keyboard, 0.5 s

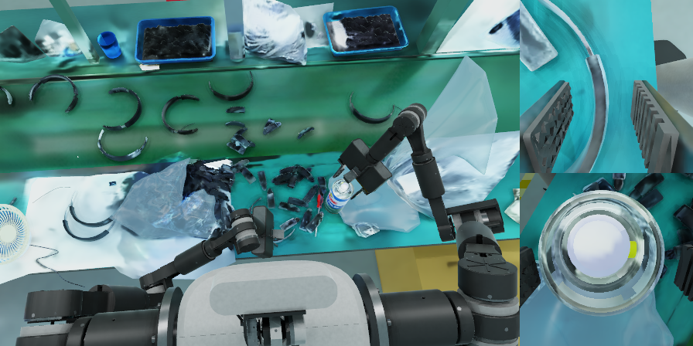R 266 1083 410, -36 90 -24, -56 -1 83, 80. L 42 1213 267, 34 94 -1, -3 0 -100, 35. Camera 1251, 0 92 38, 100 0 0

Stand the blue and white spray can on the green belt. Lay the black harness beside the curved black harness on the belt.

R> a10 f22 s7 L> a1 f13 w1 x1
